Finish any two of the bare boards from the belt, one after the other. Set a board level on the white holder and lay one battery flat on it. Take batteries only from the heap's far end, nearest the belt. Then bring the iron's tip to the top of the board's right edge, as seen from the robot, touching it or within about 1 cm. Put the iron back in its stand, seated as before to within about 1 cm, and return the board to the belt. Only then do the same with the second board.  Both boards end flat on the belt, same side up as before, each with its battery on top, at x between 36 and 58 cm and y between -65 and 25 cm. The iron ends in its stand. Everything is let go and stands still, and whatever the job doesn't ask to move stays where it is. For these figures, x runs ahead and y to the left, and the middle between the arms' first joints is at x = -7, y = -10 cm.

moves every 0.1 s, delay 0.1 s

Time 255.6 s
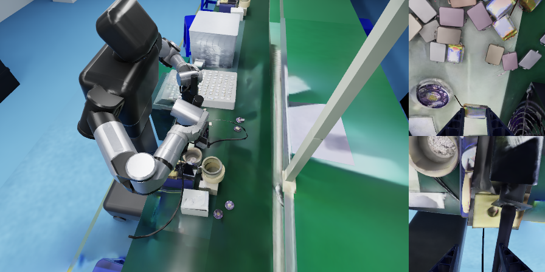C553 R470709382479598508489506401040e458639320 L479748456496598479599500484023e451681531

R500494487497511503500e493484493 L482498495
R502494485496511502500 L479497493500502501490
R500496492498507502500 L487498496
R500497493499505501500 L489498496
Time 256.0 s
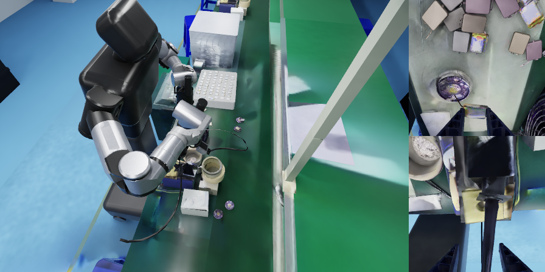C553 R469707377477597508476502403040e455635318 L473747454496598480598500482023e448682530

R500497494499504501500 L490499497
R501497495499504501500 L490499496
R501498496499503501500 L492499497
R501498496499503500500e498491499 L493499498500501500490
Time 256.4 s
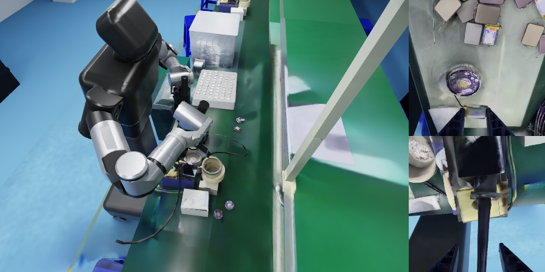C553 R469707376475597508472501404040e454634317 L469747453496598480598500482023e447683530

R500498496e498490499 L494499499e503497502
R500498497499502500500 L495499498e504497502
R499499498499502501500 L496499498
R500499497 L496499498
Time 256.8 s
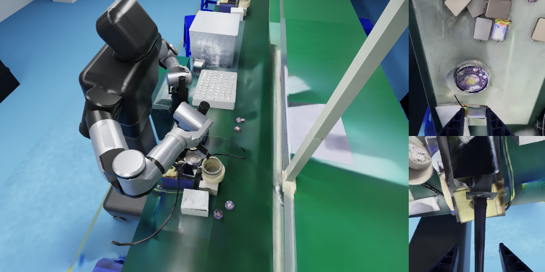C553 R469706375475597508469500405040e453632317 L467747452496598480598500481023e447682530

R501499497 L497500499
hold
hold
hold
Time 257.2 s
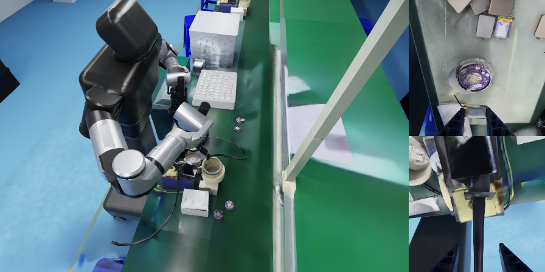C553 R469706374475596508468499405040e453632317 L466747452496598480598500481023e447683530

R499506500500501500500 L500505500
R497512501 L499511500
R493521502500502500500 L498519499
R491527503 L498523498
R490525503500501501493 L498519499
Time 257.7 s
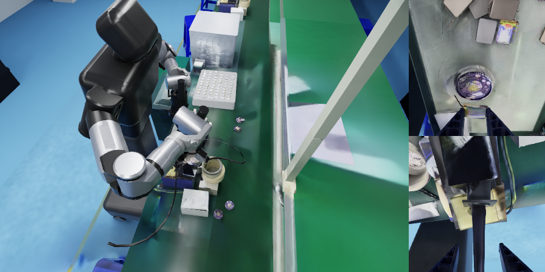C553 R468714374476597508466499406040e453635316 L466753452496598480598500481023e445683530

R492521503500501501493 L499513500
R494518503 L500511500
R494517503 L500510500
R496510502500500500485 L499506500500500500509
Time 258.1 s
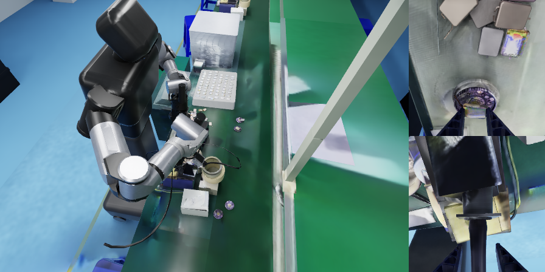C553 R466721375476597508465499406034e452638316 L466758452496598480598500481023e444684529

R498503501500500500485 L500502500
R500500501500500500479 L500500499500500500514
R500501501500500500487 L500500499500500500514
R496495502500500500491 L500494500500500500509
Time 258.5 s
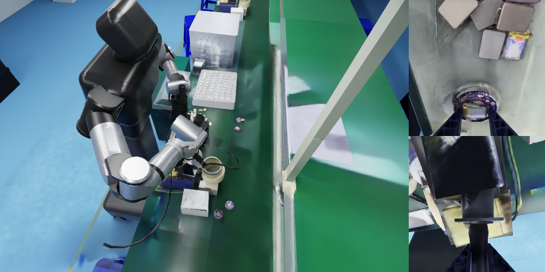C553 R465722375475597508465499406016e452639316 L465759452496598480598500481036e444684529

R492489503500500500491 L501488500
R483479507500500500491 L506480506500502500526
R477472509 L511475513500504500525
R475471510 L516478518500504499514e506485513
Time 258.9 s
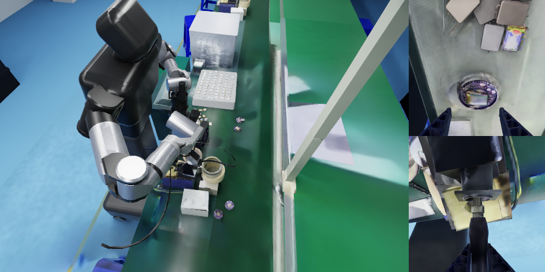C553 R458715378475596508464499407016e451636315 L466752454494598480598501478061e446682531

R476473509 L516483518500504498500e503485513
R484482505 L510491513
R494486505501496499490 L511490514500503499500
R498484508501494500490 L512486518500505500500
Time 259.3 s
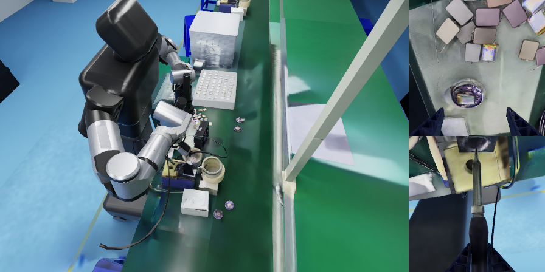C553 R452706381475596508466499406016e452632316 L471746460494598480596501473062e448675536

R509489514502487500490 L517484521500504499500
R520496517503483500490 L518484520500504499500
R521504521503483500490 L517484521500504499500
R517511522503483501490 L517484521500505499500
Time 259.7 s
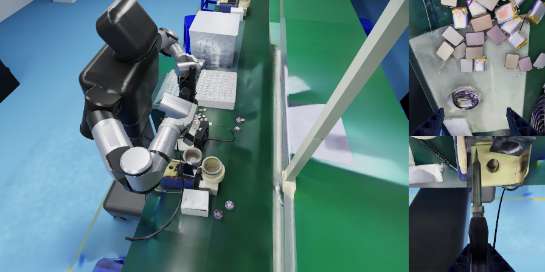C553 R457704387473596506488503401016e460634323 L477740468493598480594500466062e451667541

R511516524503482501490 L516485522501504500500
R508517524503483501490 L517485522501504500500e501483508
R503518524503483501490 L517485521500504499500e500483507
R502519524502483501490 L516485522500504499500
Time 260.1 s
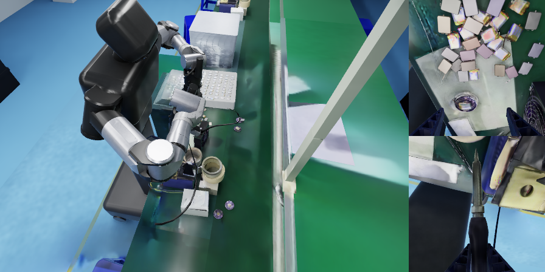C553 R461711398470595504514508401016e470641334 L482733477491598481591501459062e452658545

R499520525502484501490 L514488518500503499500
R498520525502484500490 L511491513501502499500
R496520525503484501490e513508530 L506495506
R496520525503484501490e511507531 L503498503
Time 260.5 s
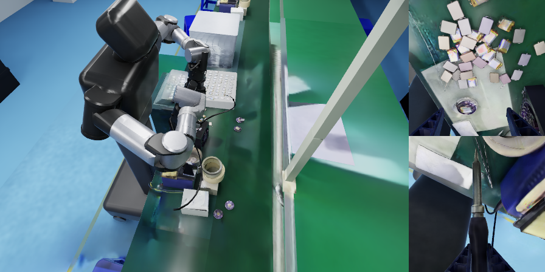C553 R460720408469595500537512408016e477647347 L486730482491598482590500456062e452653547

R496521523502485500490
R494521524502486500490
R494520525502486501490
R493520525503486501490
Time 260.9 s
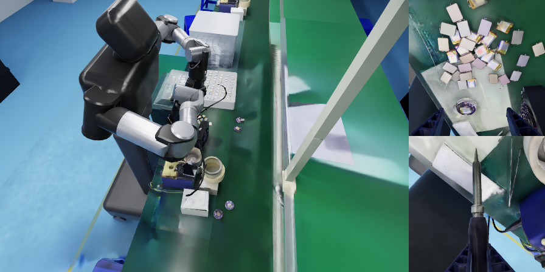C553 R458728418469595496557515419016e480652360 L486730482491598482590500456062e452653547

R493520523503487501490
R493517520502488501490
R496512514501492500490
R498512510501495500490
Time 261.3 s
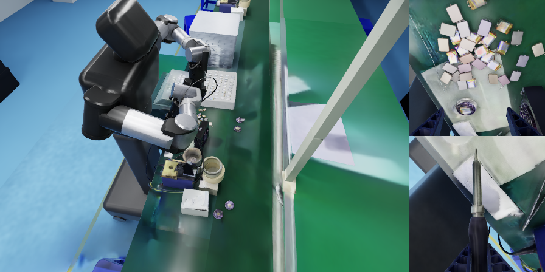C553 R455735426469595494569519430016e480656371 L487730482491598482590500456062e452653547

R499512508501496500490
R498511508500497500490
R499507505
R500506503
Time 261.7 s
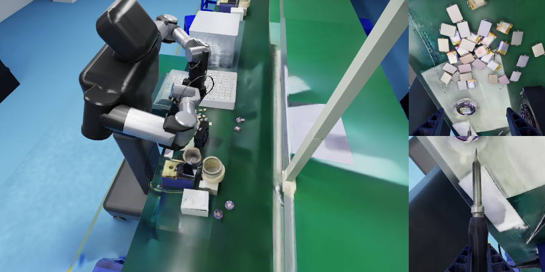C553 R455739429469595493572519434016e479658375 L487730482491598482590500456062e452653547

R500506502
R499506502
R500506502
R500506502
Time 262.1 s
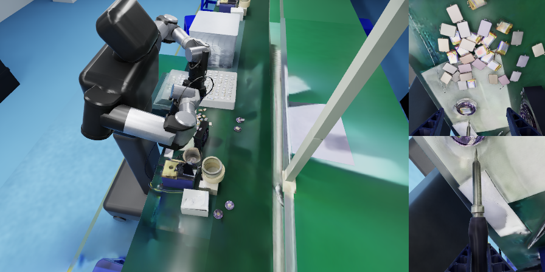C553 R455741430469595493572519434016e479659376 L487730482491598482590500456062e452653547

R500505502
R500505502e501498503
R500504502e501497502
hold
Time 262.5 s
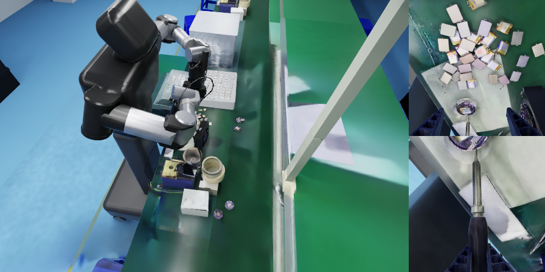C553 R455743430469595493572519434016e479659377 L487730482491598482590500456062e452653547

hold
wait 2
R500492497
R500484495
R502475487499504500490
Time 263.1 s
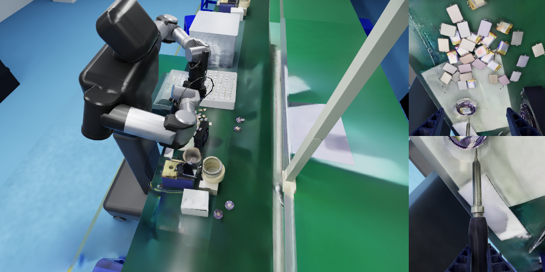C553 R455740429469595493572519433016e480657374 L487730482491598482590500456062e452653547

R504471481499509500490
R504477484499508500490
R504479483498509500490 L497502497
R505477477498513500490 L495504493
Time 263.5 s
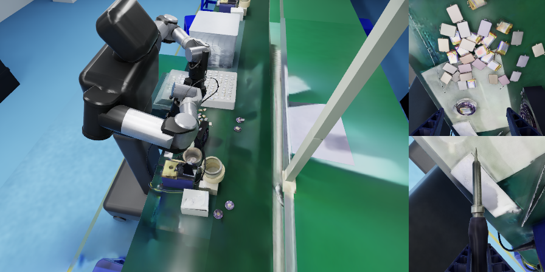C553 R456730422468595495563517424016e481652365 L486730482491598482590500456062e452654547

R506479478498512499490 L495504492
R504479479498512500490 L493506488499499500500
R505476477497514500490 L490508483
R505481481498512499490 L490507484
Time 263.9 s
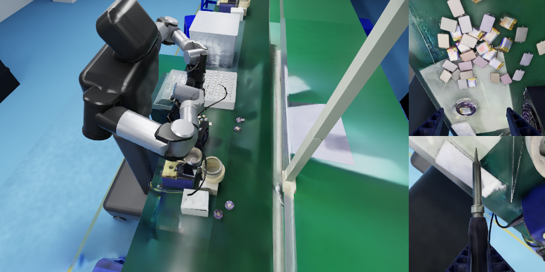C553 R458723414468595498548515414016e480647355 L484732479491598482590500457062e452656546

R503481481498512499490 L490507484499499500500
R502478476497515500490 L488509482
R503483482498511500490 L490506485
R501483481498511500490 L490507484500500500500
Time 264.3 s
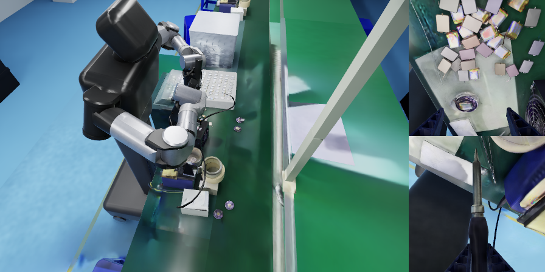C553 R460714405468595501529511405016e476641343 L479736472491598481591500458062e453662543

R500479475497516500490 L489510481500499500500
R501485482498511499490 L490506484
R499487483498511499490 L490506485499499500500
R497483477497516500490 L488509481
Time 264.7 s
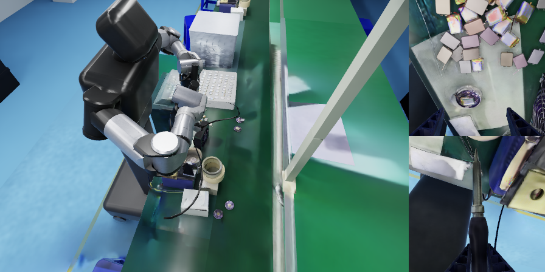C553 R460708397469595504511508401016e470635333 L476739467492598482592500461062e453669540

R495483472496518500490 L484511477499499501500
R491486473497517500490 L486511478
R493492483498511500490 L490506485
R491499487498509500490 L492505488
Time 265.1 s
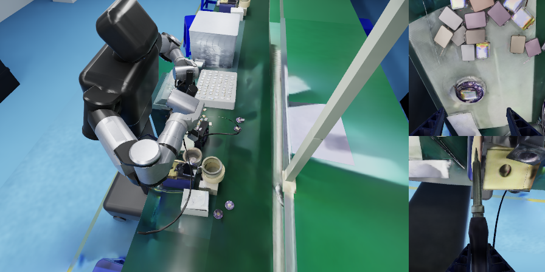C553 R458702387470595506488503401016e461630323 L471743460491598481592501462062e452675535

R488502488498510500490 L493506487500499499500
R488503487498510500490 L492506487
R491502490499508500490 L493504489
R492503493499506500490 L495503491
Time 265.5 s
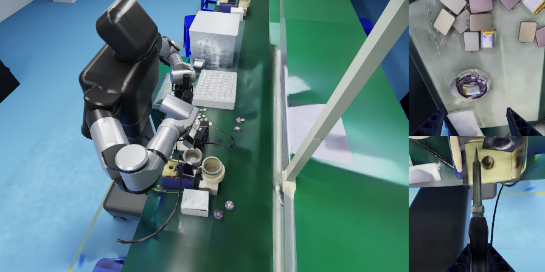C553 R454703383471595509474501403016e455628318 L468745456492598482593500463062e451679532

R494504496499504500490 L495503492499499500500
R494504497499503500490 L496503493
R495503497499503500490 L496502493
R495503498499503500490 L496502493e505501497
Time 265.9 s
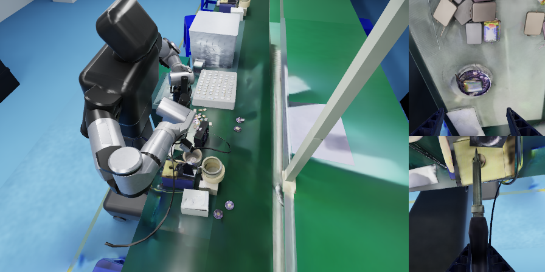C553 R452705382472596509469500405016e452628316 L467747453493598481593500463062e451681531

R496503498499503500490 L497502494e506500498
R495503497500503501490 L498502495
R496502497 L499502495
R497501498 L499501495
